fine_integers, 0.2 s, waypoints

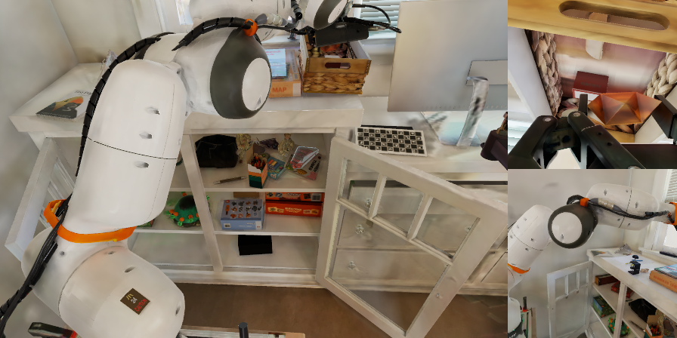R 800 -366 522, 59 -5 -80, -6 99 -11, 64. Camera -186 -253 853, 76 12 -64, 10 -99 -7
79964,-36572,52226,-1163,25027,-1138,6407

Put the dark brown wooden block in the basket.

81991,-37843,49889,-1265,24820,-1112,2424
